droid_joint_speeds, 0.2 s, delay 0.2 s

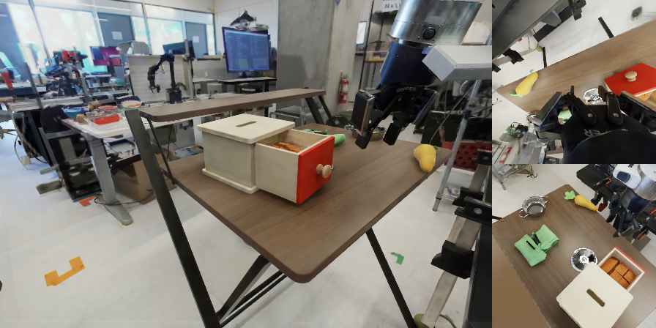R joints 29 18 -19 -143 -34 172 71, 501 95 89, 24 -12 -96, 44 90 0, 61. Camera 352 557 229, 68 -62 -39, -68 -73 -3

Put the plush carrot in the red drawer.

[-0.33, -0.01, 0.12, -0.03, 0.34, -0.05, -0.14, 0.33]
